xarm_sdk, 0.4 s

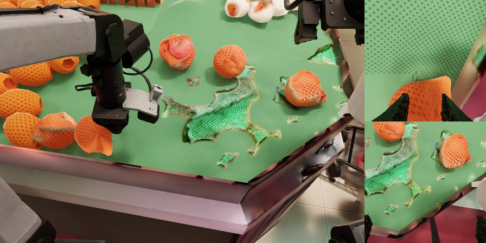R 277 -221 311, 49 1 -87, -2 -100 -2, 94. L 269 168 89, 1 12 -99, -100 -3 -1, 32. Camera -84 -8 559, 61 4 -79, 3 -100 -3
right.set_servo_cartesian([276.6, -220.8, 311.2, -178.5, -29.1, -1.6])
right.set_gripper_position(850)
left.set_servo_cartesian([268.8, 168.0, 88.9, -179.4, 7.0, -88.0])
left.set_gripper_position(293)

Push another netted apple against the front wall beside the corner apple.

right.set_servo_cartesian([276.6, -220.9, 311.2, -178.5, -29.1, -1.7])
left.set_servo_cartesian([297.9, 171.1, 81.5, -181.8, 15.1, -67.4])
left.set_gripper_position(288)
